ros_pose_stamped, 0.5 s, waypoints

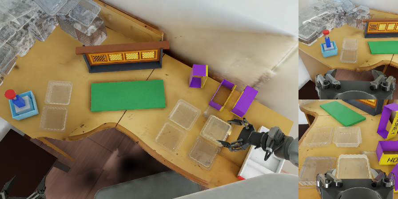R 321 -337 41, 53 51 -68, 70 -72 0, 89. L 291 332 220, 78 -22 -58, -25 -97 2, 89. Camera 115 8 1083, 36 -9 -93, -25 -97 0
right_pose: {position: {x: 0.3207, y: -0.3370, z: 0.0413}, orientation: {x: -0.848, y: -0.344, z: -0.373, w: 0.150}}
right_gripper: {position: 0.0894}
left_pose: {position: {x: 0.2914, y: 0.3319, z: 0.2198}, orientation: {x: 0.883, y: -0.109, z: 0.451, w: 0.069}}
left_gripper: {position: 0.0894}

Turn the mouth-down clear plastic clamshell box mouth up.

right_pose: {position: {x: 0.3354, y: -0.3247, z: 0.0259}, orientation: {x: -0.847, y: -0.345, z: -0.376, w: 0.150}}
